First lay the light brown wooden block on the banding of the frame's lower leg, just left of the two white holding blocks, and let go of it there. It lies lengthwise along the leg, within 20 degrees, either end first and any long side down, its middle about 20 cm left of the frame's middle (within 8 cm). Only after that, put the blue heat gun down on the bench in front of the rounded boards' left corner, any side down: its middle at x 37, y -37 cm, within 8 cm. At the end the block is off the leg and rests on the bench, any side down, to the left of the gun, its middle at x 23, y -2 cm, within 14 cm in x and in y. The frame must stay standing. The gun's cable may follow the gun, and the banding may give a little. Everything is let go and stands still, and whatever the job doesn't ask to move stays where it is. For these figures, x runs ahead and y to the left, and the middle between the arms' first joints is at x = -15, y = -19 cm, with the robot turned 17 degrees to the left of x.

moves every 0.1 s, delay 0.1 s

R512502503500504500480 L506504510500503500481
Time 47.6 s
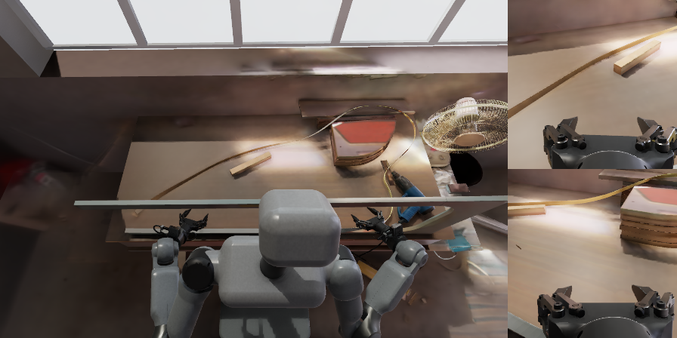C562 R621808354469560574592499539090e589786229 L429806353524558577596498472089e424763210

R523503507499508500480 L513509520500505500481
R531504509499511500486e511493497 L516512527500507500486
R533503511500512500500e513491496 L518513529500508500500e461508530
R531508507498511500500 L517513530501507500500e459505532
R518505504499507500500 L512509517500505500500
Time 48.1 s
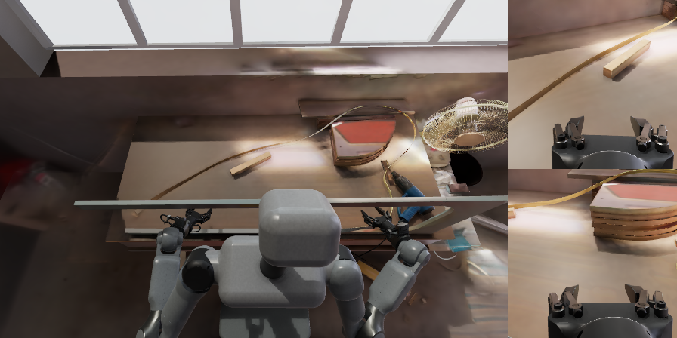C562 R634809357482561577597499523071e591785229 L437811364532558575592498462071e413768220

R519502507499507500500 L512508518500505500500
R527503509499510500500e506502507 L516509526500507500500
R531503511500511500500e506503509 L518511530500508500500e467504540
R518503507500507500500 L511508520500505500500e472495527
R518502507499507500500 L511508519500505500500
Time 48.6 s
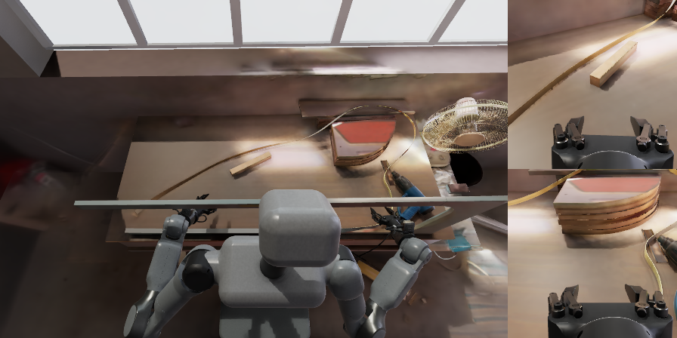C562 R647812360495562578600499507071e594785231 L445815375540558571588498452071e400771236

R524503508499510500500 L516509525500506500500
R527503509499512500500 L518508531501508500500
R515509500496506500500e536458477 L512506520500505500500e480495531
R514510499495505499500 L511506521500505501500e479493533
R521507503497509499500 L516507526500508501500
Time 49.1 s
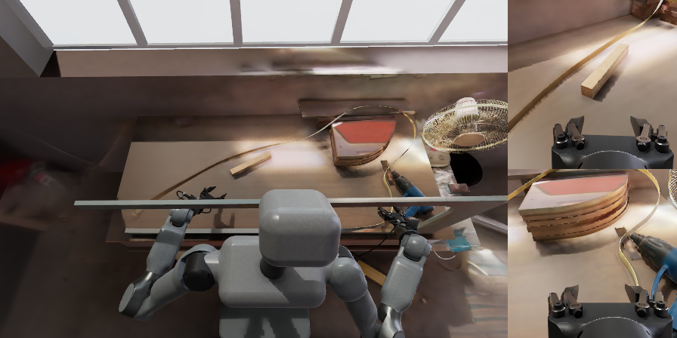C562 R658812363508563577599500490071e605774226 L452818386547558567582498443071e392772252

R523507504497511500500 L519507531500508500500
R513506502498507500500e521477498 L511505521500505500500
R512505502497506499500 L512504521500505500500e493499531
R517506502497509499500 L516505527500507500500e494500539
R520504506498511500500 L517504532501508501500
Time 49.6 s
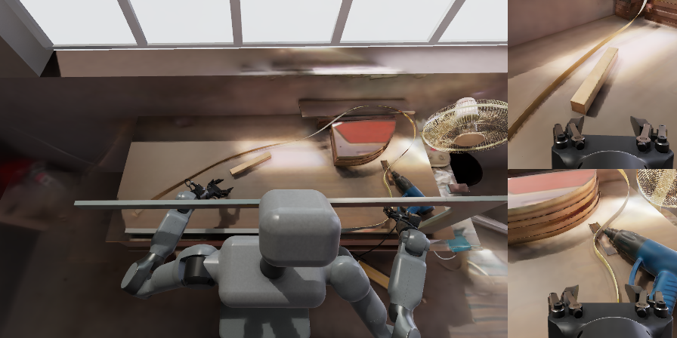C562 R668815364521566572596499473071e614765225 L461821398555558560575498434071e390773270

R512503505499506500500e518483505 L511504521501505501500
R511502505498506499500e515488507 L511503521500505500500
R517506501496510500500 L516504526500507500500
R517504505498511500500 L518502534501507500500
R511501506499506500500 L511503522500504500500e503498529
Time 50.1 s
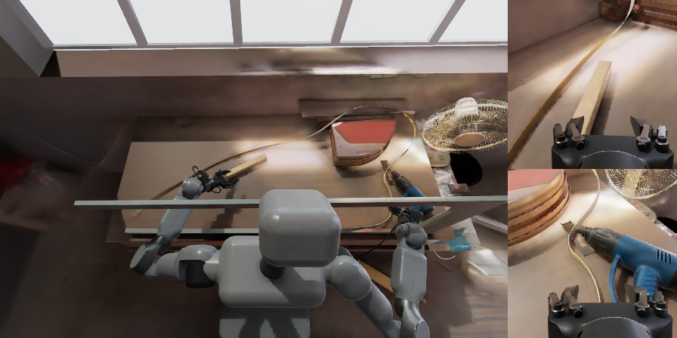C562 R677817365533568565590498456071e621762229 L470822410562557554566500425071e393776288

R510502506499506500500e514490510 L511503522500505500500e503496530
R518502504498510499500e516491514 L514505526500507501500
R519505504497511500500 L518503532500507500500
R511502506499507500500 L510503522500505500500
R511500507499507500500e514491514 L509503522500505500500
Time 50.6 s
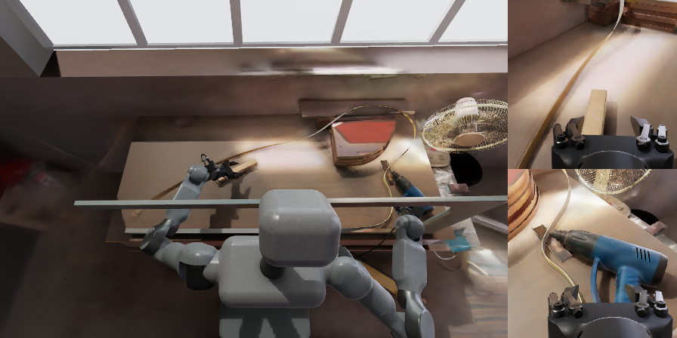C562 R686818366544570557581496442071e626761236 L478823422567557547557500418071e399777305

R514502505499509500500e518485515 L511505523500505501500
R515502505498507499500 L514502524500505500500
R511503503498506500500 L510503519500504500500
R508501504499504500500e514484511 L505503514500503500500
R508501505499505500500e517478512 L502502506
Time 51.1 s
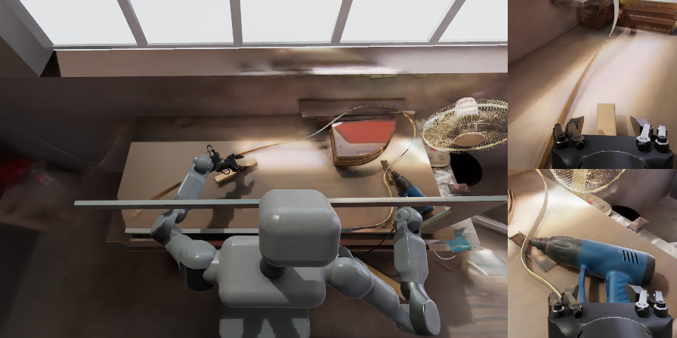C562 R692819368550571549573496431071e631758242 L484825432571557541550500413071e405776317

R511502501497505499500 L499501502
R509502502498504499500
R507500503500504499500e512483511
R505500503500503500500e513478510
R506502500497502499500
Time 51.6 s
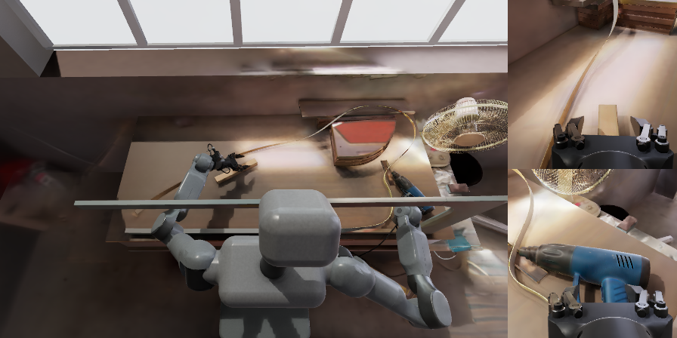C562 R696819369554571544566495425071e637752247 L484825433572557540549500413071e406776319

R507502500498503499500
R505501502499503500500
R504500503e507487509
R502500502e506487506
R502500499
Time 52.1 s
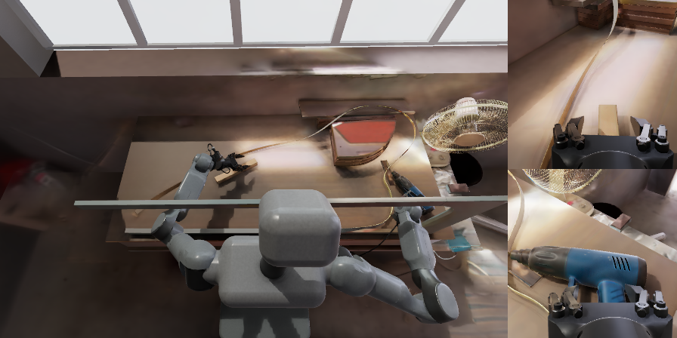C562 R699820369556572540563494423071e641747251 L484825433572557540549500413071e406776319

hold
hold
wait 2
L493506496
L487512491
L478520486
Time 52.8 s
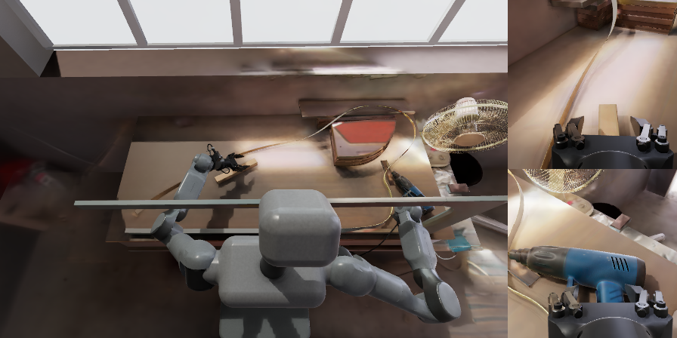C562 R699820369557572540563493423071e641745251 L483826432572557540549501413071e406776318

L475522484
L483515490
L487512491
L486511490
L484514490
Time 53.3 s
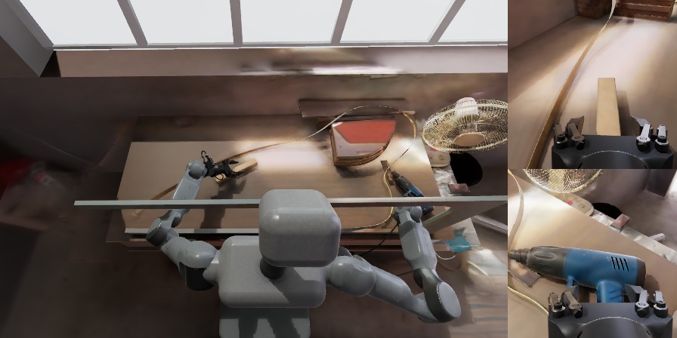C562 R699820369557572540563493423071e641745251 L474834427572557540548501413071e402776313

L487512492499500500500
L494505496500500500460
L496502499500500500460
L499500500500500500460
L499500500500500500460
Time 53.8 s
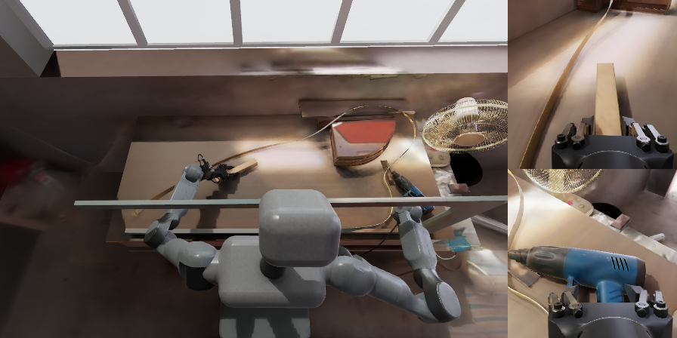C562 R699820369557572540563493423071e641745251 L470837424572557539548500412037e400776310

L500499501500500500467
L500499501500500500467
L500499501500500500467
L500488498
L501477496
L502467495
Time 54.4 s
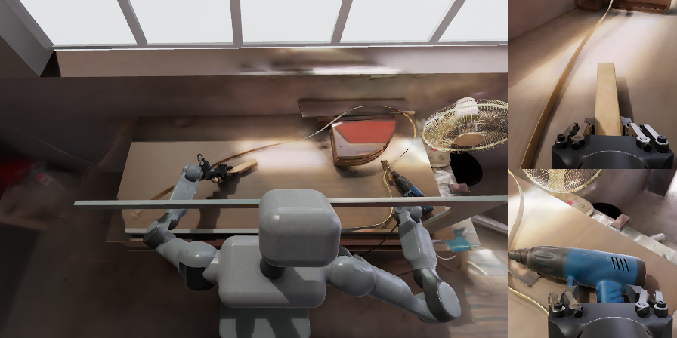C562 R699820369557572540563493423071e641745251 L470835423571558539548500412033e399775310

L503465493
L502478495
L502492498
Le503504498
hold
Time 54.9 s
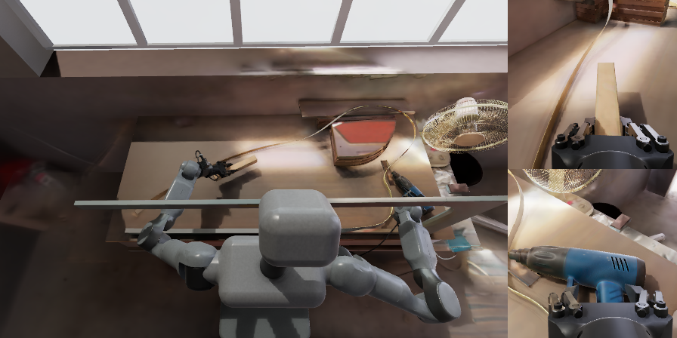C562 R699820369557572540563493423071e641745251 L470825422572558539548500412033e396772307

hold
hold
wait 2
L501499487500502500490
L503499472500504500490
L504499464500506500490
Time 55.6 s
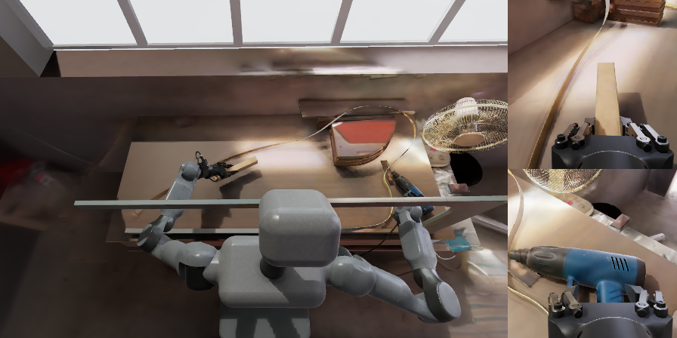C562 R699820369557572540563493423071e641745251 L470825418572557538547500412033e395773305

L505498463500507500490
L505498463500506500490
L503499476501504500490
L504499476501504500490
L504498470500505500490
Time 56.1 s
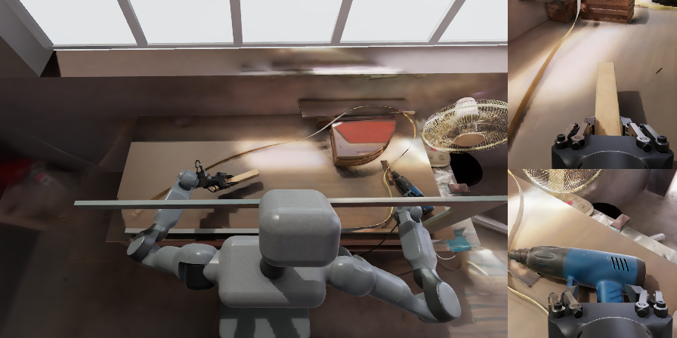C562 R699820369557572540563493423071e641745251 L472824402576557531538500407033e389770295

L504498463500506500490
L504498475500504500490e495497485
L503499475500504500490e496497485
L504498469500505500490
L504499462500507500490
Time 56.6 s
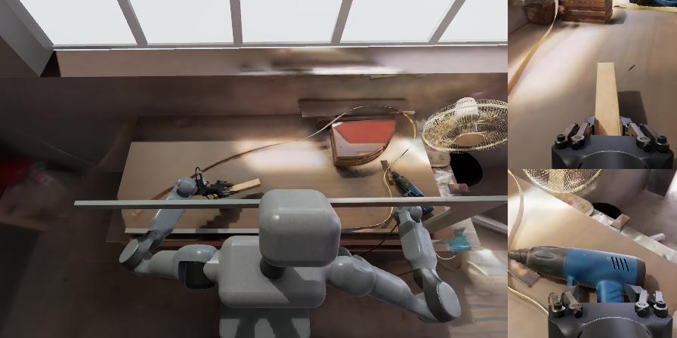C562 R699820369557572540563493423071e641745251 L473824387578558525530500405033e384766288

L504498474500505500490
L503499475500504500490
L504498469500505500490
L504500463500506500490
L504499475500504500490
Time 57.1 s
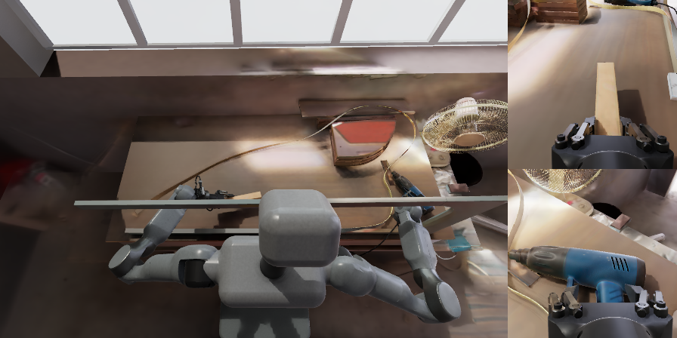C562 R699820369556572540563493423071e641745251 L474823371580558517521500402033e380759280

L503499475500504500490
L503498469501505500490
L504499462500506500490e493483484
L504499475500504500490e497492489
L503499475500504500490
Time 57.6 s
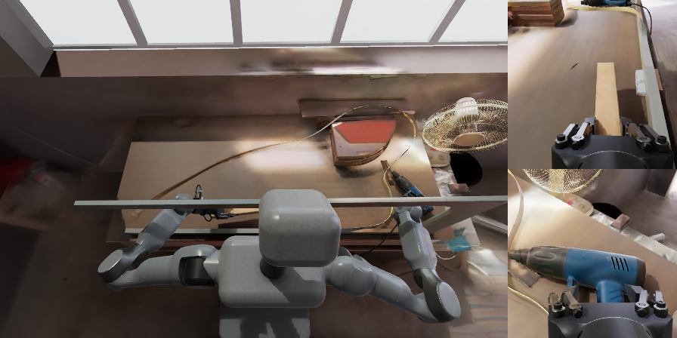C562 R699820369556572540563493423071e641745251 L475823356581557510513500401033e375751274

L503499469500506500490
L504499467499506500490
L504500468500505500490
L504502466500505500490
L503511473500504500490
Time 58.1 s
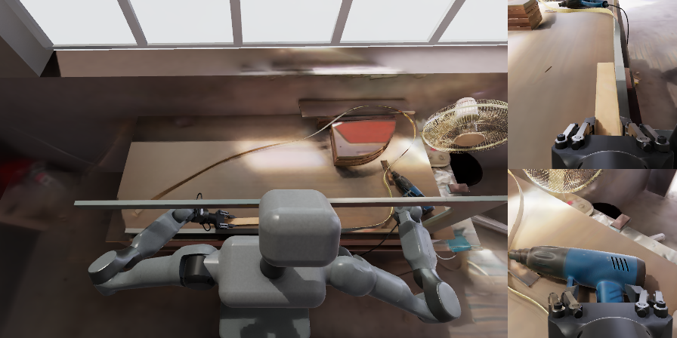C562 R699820369556572540563493423071e641745251 L476822341582557503504500400033e373742271

L502518484500503500490
L501518493
L500515497
L499507501
L499503500
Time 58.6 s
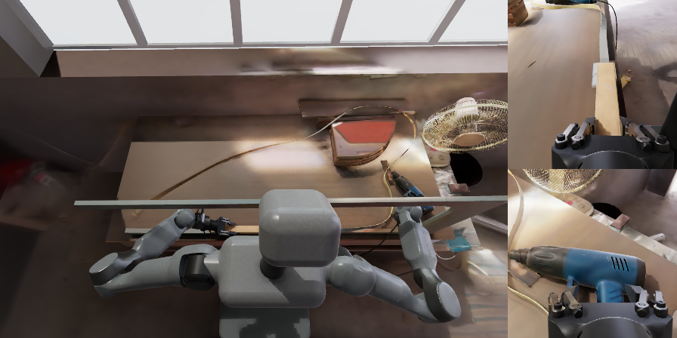C562 R699820369556572540563493423071e641745251 L477829335582557500500500400033e373743270

L500501500500500500537
L500501500500500500537
L500501500500500500533
L499501500500500500514
hold
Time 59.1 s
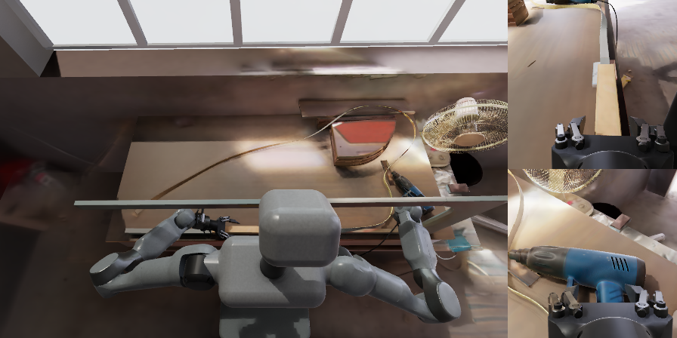C562 R699820369556572540563493423071e641745251 L477829335582557500500500400067e373743270

hold
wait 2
L495491500
L491481500
L488474501
L488472499
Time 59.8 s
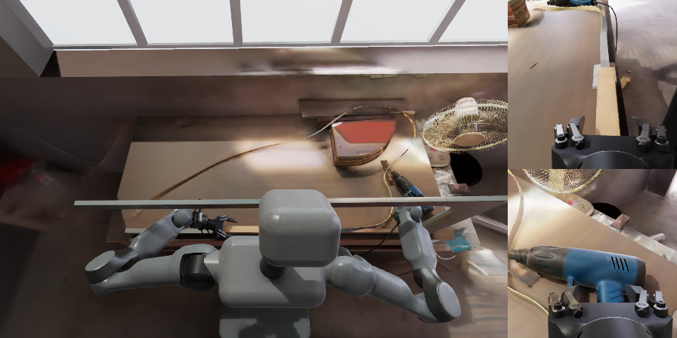C562 R699820369556572540563493423071e641745251 L474824335582557500501500400069e371737271

L493484499
L498496498
hold
hold
hold
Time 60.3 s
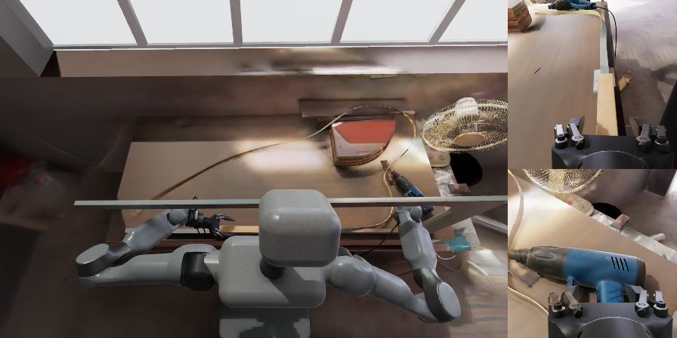C562 R699820369556572540563493423071e641745251 L471819335582557500500500400069e369726274

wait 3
R507511498502500500500
R513522495504498500500
R516534490502498500500
R515539489501499500500
R509524493
R505516497
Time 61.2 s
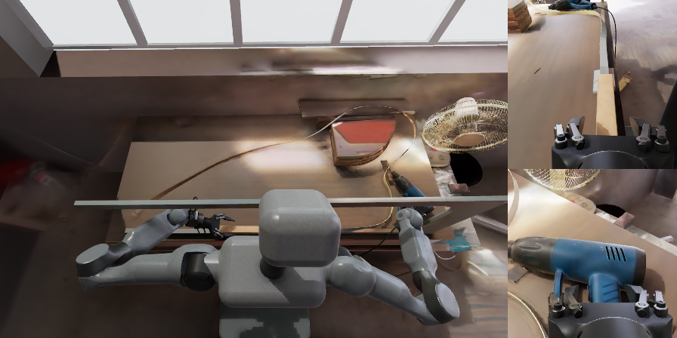C562 R705832367555570545566497425071e641746250 L471819335582557500500500400069e369726274

R503515503
R502512502500500500460
R500503502500500500460
R500498502500500500460
R500499501500500500460
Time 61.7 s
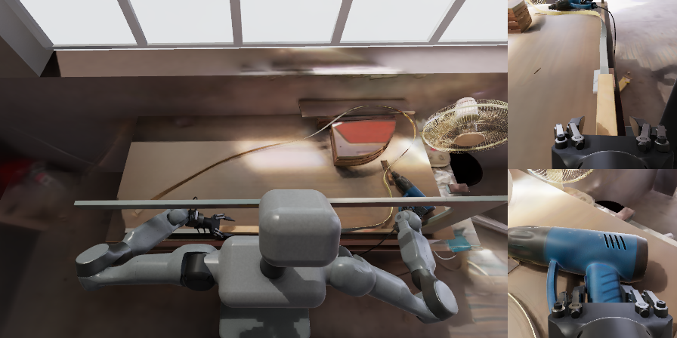C562 R706837367555570545566497425049e641747252 L471819335582557500500500400069e369726274

R500499501500500499460
R500499501501500499460
R500489502
R500479503
R499465504502500498490
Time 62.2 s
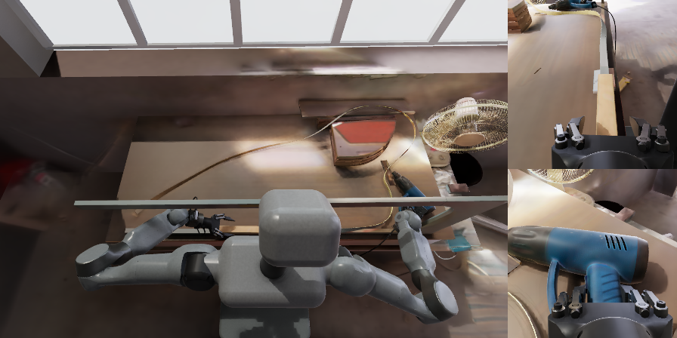C562 R705836366555571544566496425048e641747251 L471819335582557500500500400069e369726274

R497453508504500497490
R495452508505500496490
R495456507506499495490
R497474504504499497490
R500488502
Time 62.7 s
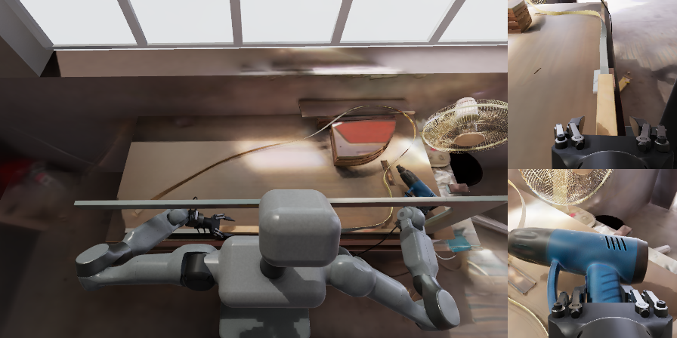C562 R703818368558566548566496425048e639746246 L471819335582557500500500400069e369726274

R502495502
R501494503
R501493504
R501493504
R501494503
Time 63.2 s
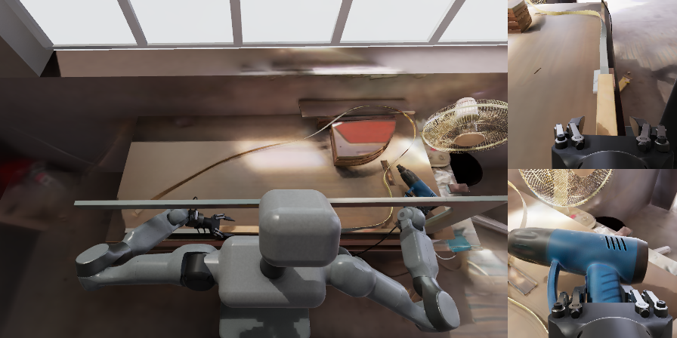C562 R703817367558566548566496425048e639746245 L471819335582557500500500400069e369726274

R501496502
R501498501
hold
hold
R489500500500499500490
R477500500500497500490
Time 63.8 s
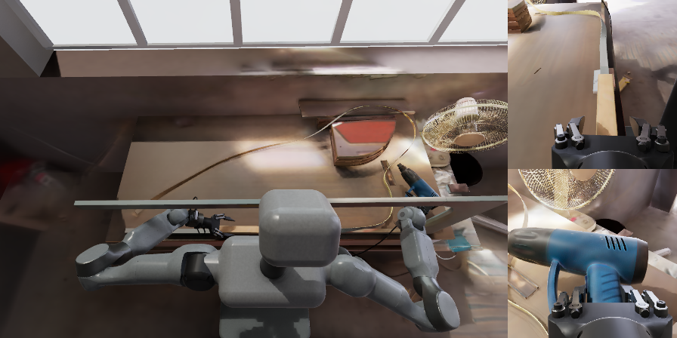C562 R703816368559565548566496425048e639746244 L471819335582557500500500400069e369726274

R465501501500495500490
R462502499500494500490
R463503498500494501490
R463504497499494501490
R463503498499495500490
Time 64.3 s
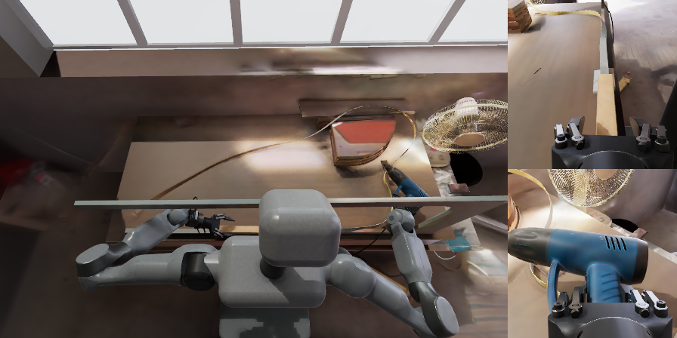C562 R687815369555564554572497431048e636746240 L471819335582557500500500400069e369726274

R461503499500495500490
R459504499500494501490
R460505499499493501490
R461505499499493501490
R461504500500493500490e496505495
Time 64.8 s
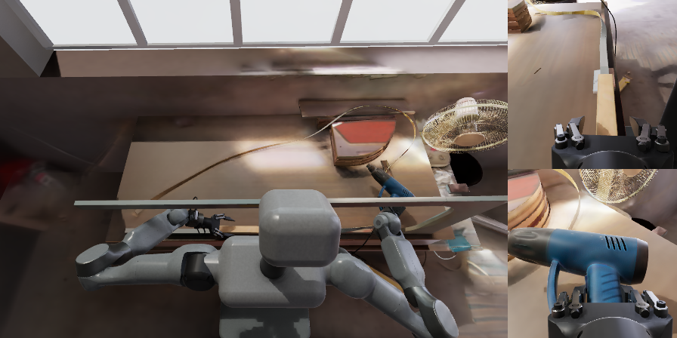C562 R668816370549564559579496439048e635746237 L471819335582557500500500400069e369726274

R461505501500493500490e496506496
R460505502500494501490
R460504504500493501490
R460504505500492500490
R460504505500492500490
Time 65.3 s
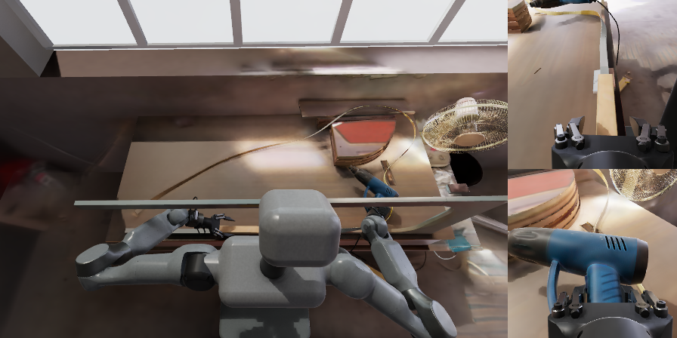C562 R650817372542564564585496448048e634747236 L471819335582557500500500400069e369726274

R460505506500492501490
R460505507501491501490
R461504508501491500490e501506507
R460506507500491500490e502507509
R459505508501492501490
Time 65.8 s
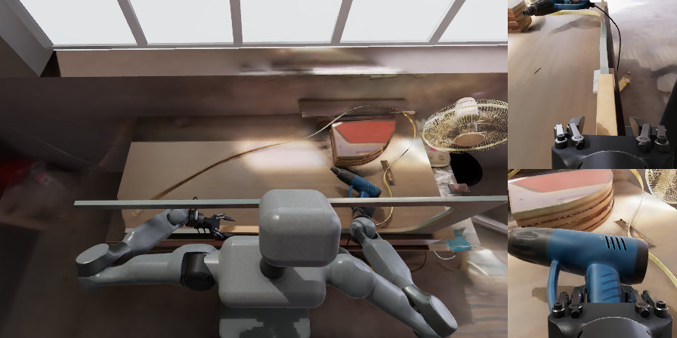C562 R632819376533563570592496461048e636746240 L471819335582557500500500400069e369726274

R460505508501492500490
R460506509501491500490
R460508509500491500490
R465507508500492500490
R470514508501493501490e498515512
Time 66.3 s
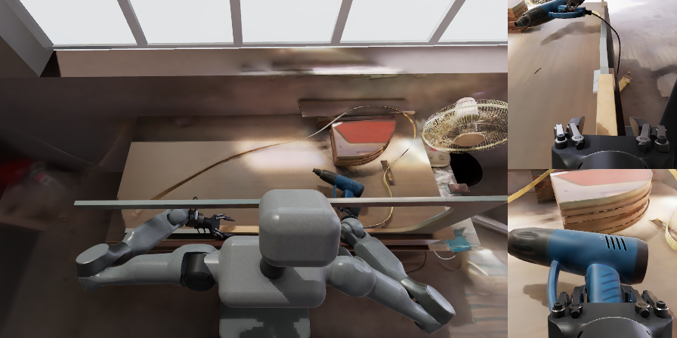C562 R614823380523563574596496474048e638749247 L471819335582557500500500400069e369726274

R473521509501495501490e492524509
R481527505
R486525505500499501490
R491519504
R493515503e482526490
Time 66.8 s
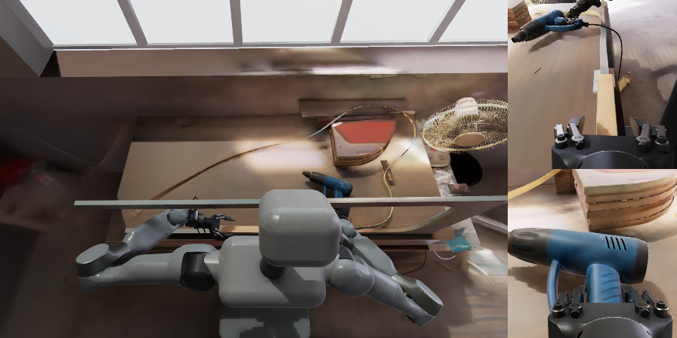C562 R605833383519562576598496479048e636757251 L471819335582557500500500400069e369726274

R495508502e484520488
R497503500
R498501500500500500523
R498501500499499500523
R498502499499500501520
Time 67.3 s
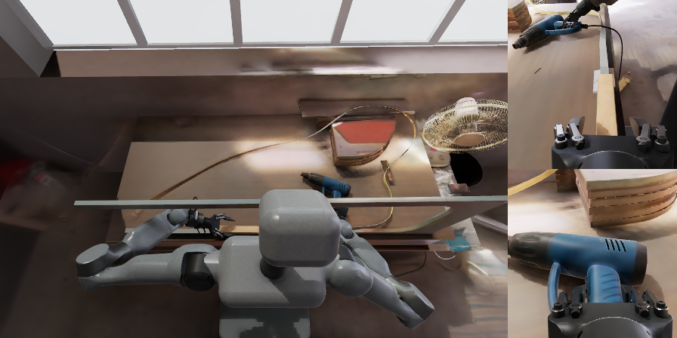C562 R605835385518561577598496480057e632763249 L471819335582557500500500400069e369726274

R498505496498500501506
R498505496
R498504497
R499503498
R498493495
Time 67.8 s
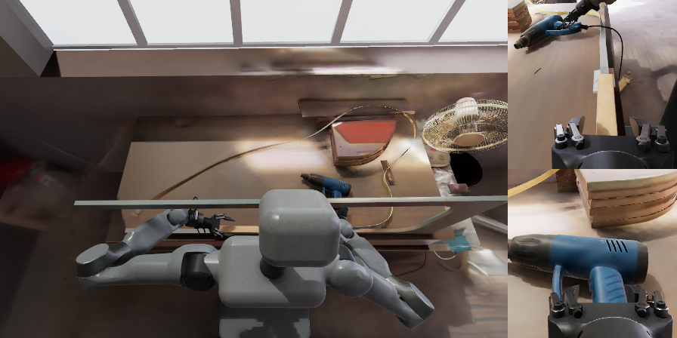C562 R604835385518562577598497480069e632763249 L471819335582557500500500400069e369726274

R498483493
R498471490499499500500e499492486
R499465487498500500500e500490484
R499465488499501500500
R498469489499500500500
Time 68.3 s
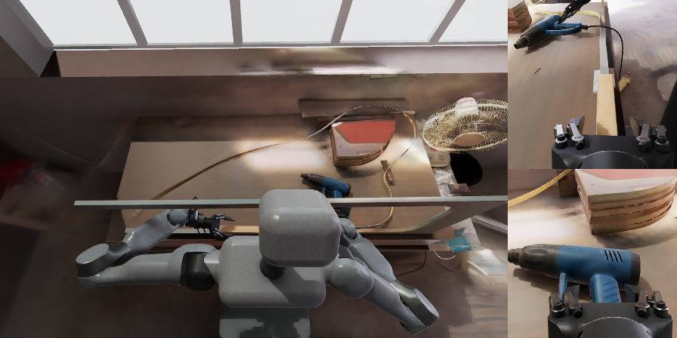C562 R603824380518564575598497480069e632759244 L471819335582557500500500400069e369726274

R499482494
R500493498
hold
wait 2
L504508501
L508516501
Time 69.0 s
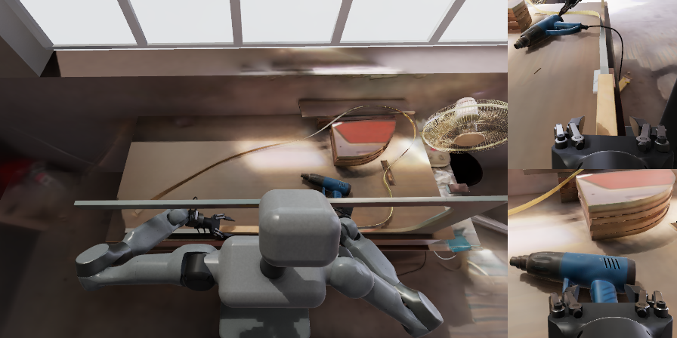C562 R603818378518564575598497480069e633757242 L472819335582557500500500400069e370727274

L510520501
L510521501
L508518501
L506514501
L502508500500500500460
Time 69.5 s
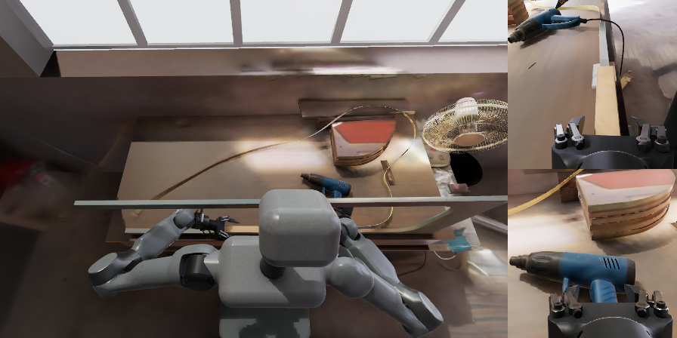C562 R603818378518564575598497480069e633757242 L476828335582557501500501400069e373742270

L501503500499500500460
L500501500500500500460
L500501500500500500460
L500501499500500500468
L500501499500500500467
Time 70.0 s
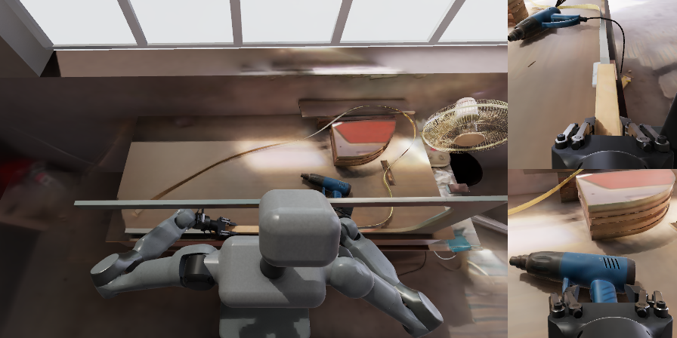C562 R603818378518564575598497480069e633757242 L477829335582557501500501400033e373745270

L500501499500500500467
L501489504
L502477509
L509480523
L514489532
L517494536
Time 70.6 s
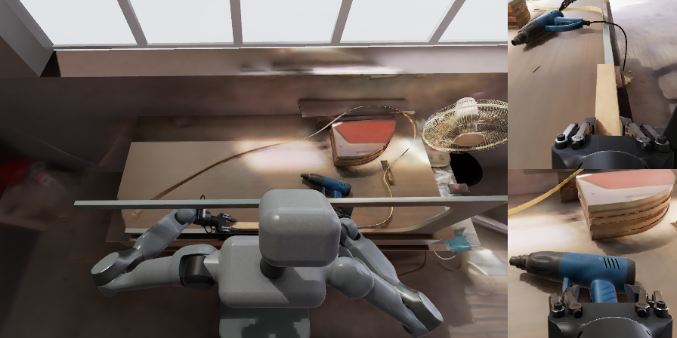C562 R603818378518564575598497480069e633757242 L479824340582558500500500400033e374747271

L510496524e512529509
L510498524e514528511
L513500529
L516499536
L511499525
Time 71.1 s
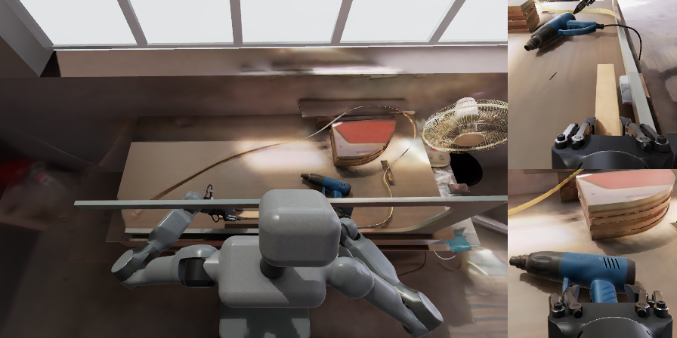C562 R603818378518564575598497480069e633757242 L486824354582557500500500400033e383764278

L510501525
L513503529
L516503535
L509501523
L507507521
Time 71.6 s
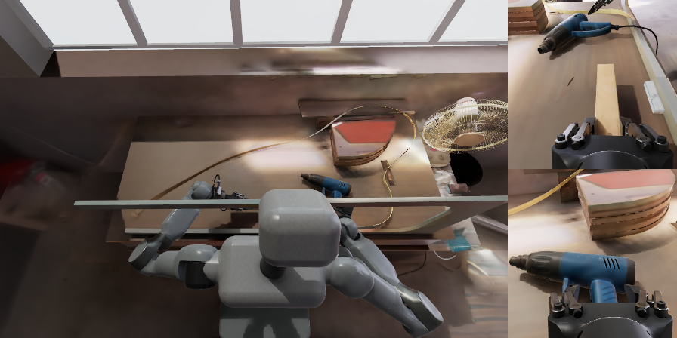C562 R603818378518564575598497480069e633757242 L493826367582557500500501400033e391774290

L508514526
L508511523
L503513518
L502519516
L501518512
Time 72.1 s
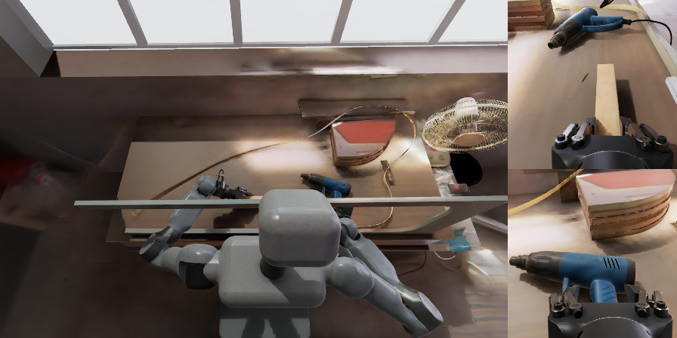C562 R603818378518564575598497480069e633757242 L497833377582557501500501400033e398779297

L500513508
L499505505
L500500503
L500500501500500500537
L500500501500500500537
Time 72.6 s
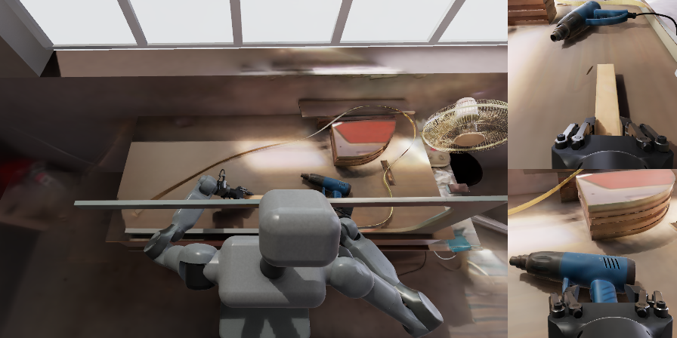C562 R603818378518564575598497480069e633757242 L497837380582557501500500400035e401781299

L500500501500500500533
L500499501500500500514
hold
hold
hold
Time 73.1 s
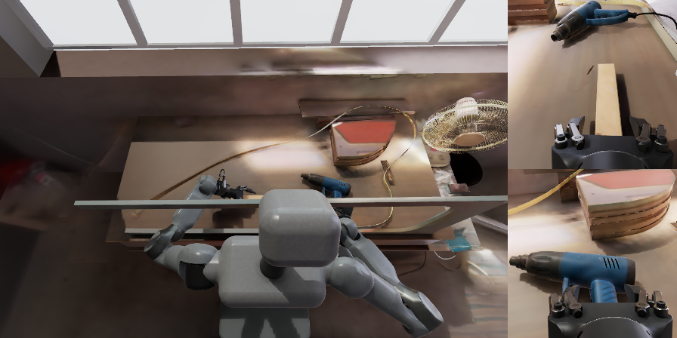C562 R603818378518564575598497480069e633757242 L497837380582557501500500400069e400781300

hold
L497492500
L494485500
L490475501
L487469501
L488469501
L489473501
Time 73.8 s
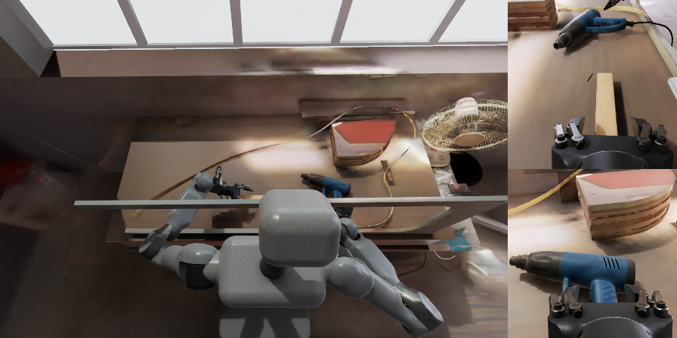C562 R603818378518564575598497480069e633757242 L493828379582557500500500400069e397778299

L494484501
L497494502
hold
hold
hold
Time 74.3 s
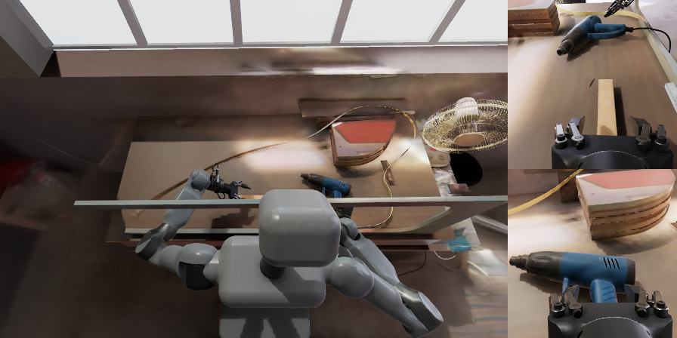C562 R603818378518564575598497480069e633757242 L491822380582557500500500400069e395775299

hold
hold
hold
hold
hold
